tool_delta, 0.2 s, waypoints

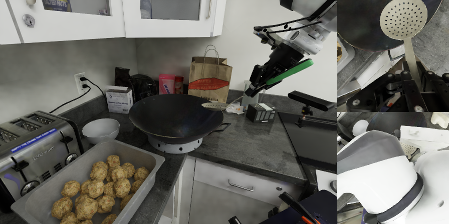R 285 193 528, -46 87 16, 84 37 39, 17. Camera 492, 0 46 89, 100 -1 0

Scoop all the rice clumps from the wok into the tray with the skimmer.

R507552497489518498483
